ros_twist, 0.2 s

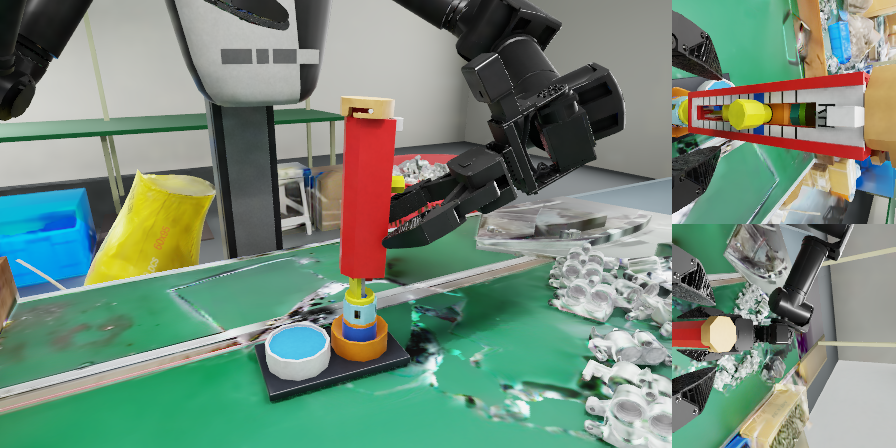R 388 -72 419, 31 85 -42, 94 -34 0, 63. L 422 32 177, -31 -83 -47, -94 35 0, 66. Camera 835 -222 366, -85 39 -34, 42 91 -2

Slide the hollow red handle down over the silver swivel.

right_twist: {linear: {x: 0.000, y: 0.000, z: 0.000}, angular: {x: 0.00, y: 0.00, z: 0.00}}
right_gripper: {position: 0.063}
left_twist: {linear: {x: 0.039, y: 0.111, z: 0.076}, angular: {x: 0.00, y: 0.00, z: 0.00}}
left_gripper: {position: 0.066}
